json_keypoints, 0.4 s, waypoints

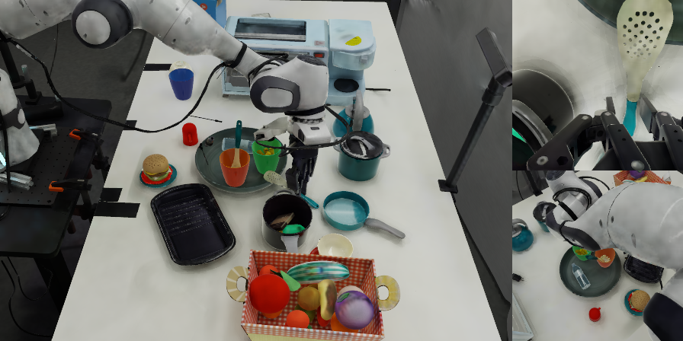R 758 -109 27, -4 -28 -96, 47 84 -27, 34. Camera 666 -1040 975, -1 73 -68, 100 2 1
{"arm": {"points": [763.0, -75.4, 141.7, 745.9, -132.2, 33.9, 771.1, -86.7, 19.5]}}

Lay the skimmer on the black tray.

{"arm": {"points": [769.4, -77.4, 136.8, 760.9, -116.9, 23.4, 770.8, -99.9, 18.5]}}
